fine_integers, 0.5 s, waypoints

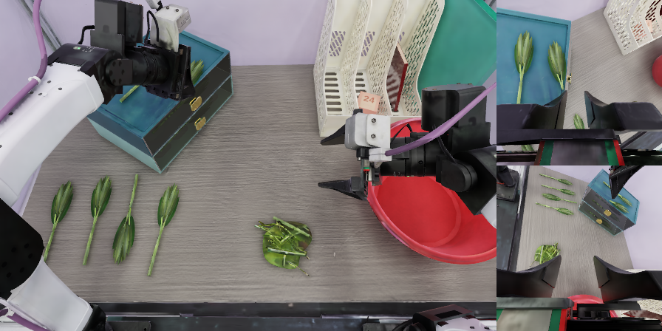R 268 -120 244, 21 90 -37, 94 -9 33, 72. L 467 152 225, 66 -41 -63, -47 -88 9, 34. Camera -7 4 707, 50 2 -86, 1 -100 -2
26767,-11951,24401,-14794,-16823,-13339,7209,46683,15172,22493,25408,-5855,11684,3397

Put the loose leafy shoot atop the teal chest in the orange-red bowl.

26758,-12020,24484,-14778,-16846,-13297,7222,48258,17787,21293,26727,-4111,10821,3384
